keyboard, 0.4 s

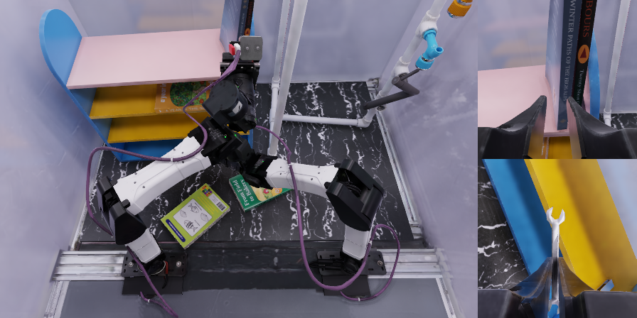R -116 775 515, -73 30 62, 34 -62 71, 8. L -19 466 553, -5 -23 97, 99 11 8, 24. Camera 963, -2 86 51, 100 3 0

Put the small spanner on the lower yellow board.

R> a1 f1 w13 x6
